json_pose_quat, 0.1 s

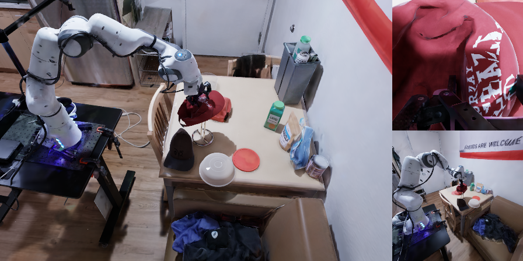R 694 250 299, 23 21 -95, 67 67 31, 65. Camera 825 -733 1253, -10 63 -77, 98 18 1
{"arm": {"position": [0.694, 0.250, 0.299], "rotation": [0.069, 0.379, 0.911, 0.144], "gripper": 0.065}}

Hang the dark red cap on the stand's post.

{"arm": {"position": [0.705, 0.256, 0.292], "rotation": [0.077, 0.370, 0.912, 0.162], "gripper": 0.026}}
